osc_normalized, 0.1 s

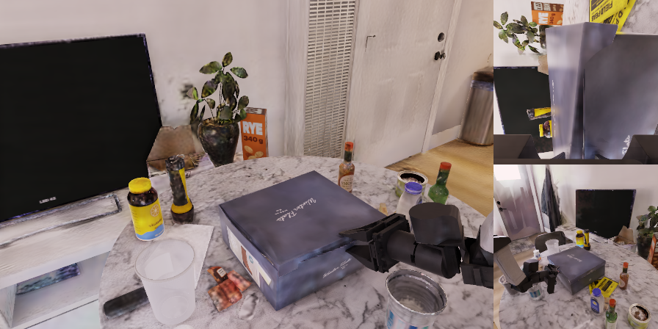R 449 81 119, 93 -20 -32, -32 2 -95, 32. Camera 181 599 586, 66 -60 -45, -69 -72 -4

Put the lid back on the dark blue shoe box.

[-0.004, 0.001, 0.012, 0.000, 0.000, 0.000, 0.12]
